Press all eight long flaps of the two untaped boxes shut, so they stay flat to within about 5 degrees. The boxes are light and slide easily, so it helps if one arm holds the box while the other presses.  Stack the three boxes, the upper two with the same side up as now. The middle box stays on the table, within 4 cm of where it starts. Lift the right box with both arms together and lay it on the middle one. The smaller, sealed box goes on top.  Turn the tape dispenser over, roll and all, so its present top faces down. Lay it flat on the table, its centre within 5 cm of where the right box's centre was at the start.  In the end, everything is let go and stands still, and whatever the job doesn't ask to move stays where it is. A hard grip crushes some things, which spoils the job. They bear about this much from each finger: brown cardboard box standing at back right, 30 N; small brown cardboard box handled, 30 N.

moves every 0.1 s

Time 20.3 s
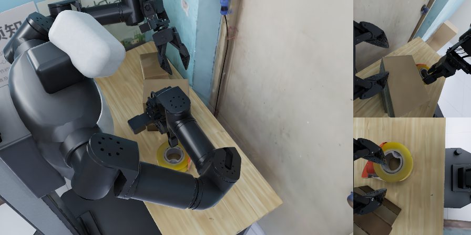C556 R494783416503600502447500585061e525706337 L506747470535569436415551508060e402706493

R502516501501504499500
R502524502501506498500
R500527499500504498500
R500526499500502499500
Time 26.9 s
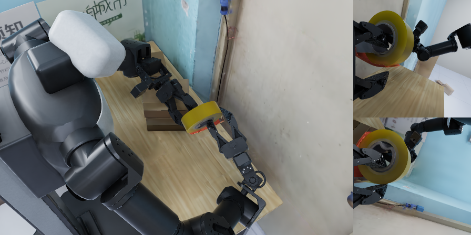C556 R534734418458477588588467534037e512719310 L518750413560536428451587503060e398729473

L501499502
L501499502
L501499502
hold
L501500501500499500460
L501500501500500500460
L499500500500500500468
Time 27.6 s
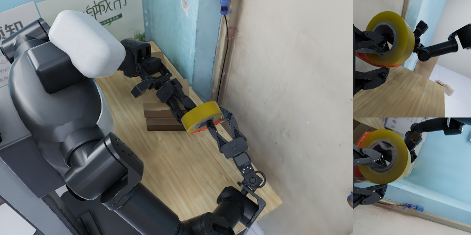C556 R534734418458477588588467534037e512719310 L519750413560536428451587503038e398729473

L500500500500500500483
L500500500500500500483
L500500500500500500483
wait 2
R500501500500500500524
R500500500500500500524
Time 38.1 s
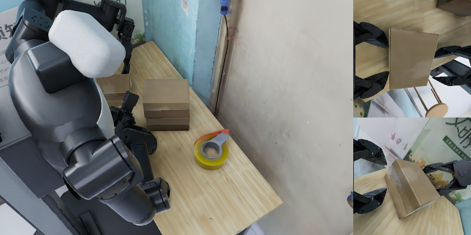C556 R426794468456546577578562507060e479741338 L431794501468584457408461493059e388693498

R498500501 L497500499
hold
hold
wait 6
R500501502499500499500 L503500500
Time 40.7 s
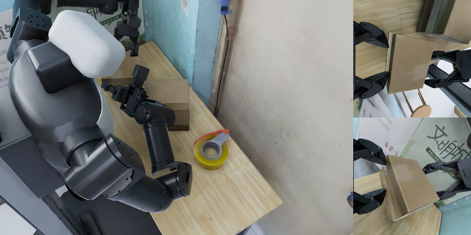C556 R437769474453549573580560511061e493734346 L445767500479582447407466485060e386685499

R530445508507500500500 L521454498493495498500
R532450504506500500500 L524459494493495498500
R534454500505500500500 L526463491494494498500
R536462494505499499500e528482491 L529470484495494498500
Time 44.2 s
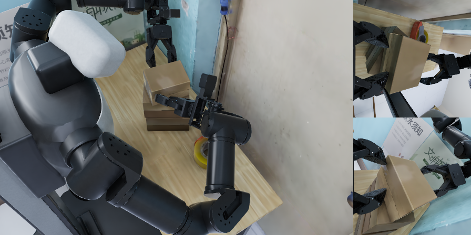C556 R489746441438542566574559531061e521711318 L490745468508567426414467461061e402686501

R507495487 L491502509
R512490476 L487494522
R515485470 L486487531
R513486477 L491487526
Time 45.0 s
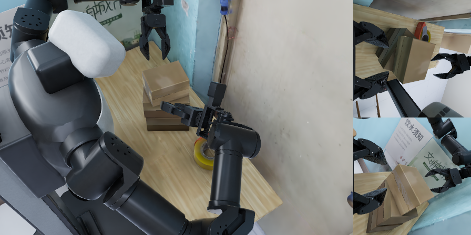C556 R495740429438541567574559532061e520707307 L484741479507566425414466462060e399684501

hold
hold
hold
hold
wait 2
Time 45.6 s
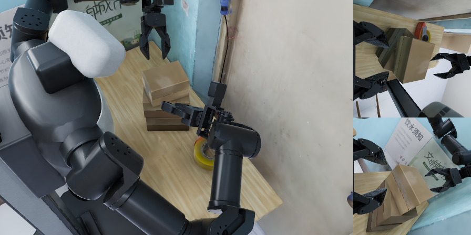C556 R495740429439541567574559532061e520707307 L484740479507566425414466462060e399684501

hold
hold
hold
hold
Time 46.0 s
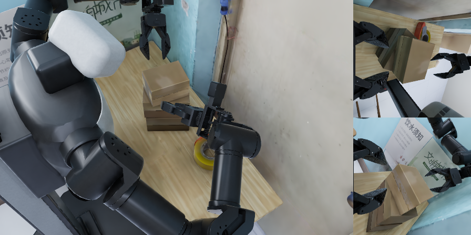C556 R495740429439541567574559532061e520707307 L484740479507566425414466462060e399684501

hold
hold
hold
hold
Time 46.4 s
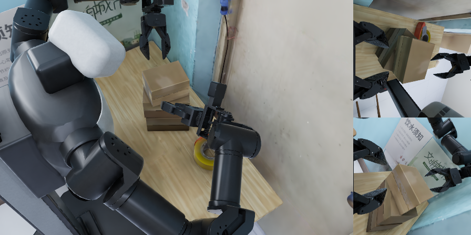C556 R495740429439541567574559532061e520707307 L484740479507566425414466462060e399684501

done
